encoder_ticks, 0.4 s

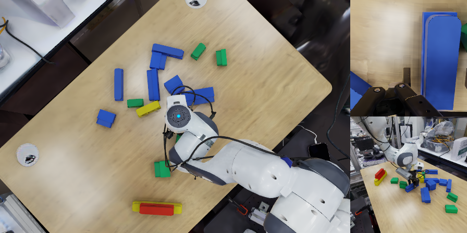R joints 1 25 5 -124 -2 149 2, 553 62 27, -3 1 -100, -9 100 1, 60. Camera 520 119 1339, 5 -5 -100, -71 -70 0
2061,2336,2107,634,2020,3745,2069,60

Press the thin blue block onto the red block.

2070,2358,2099,649,2000,3764,2082,60
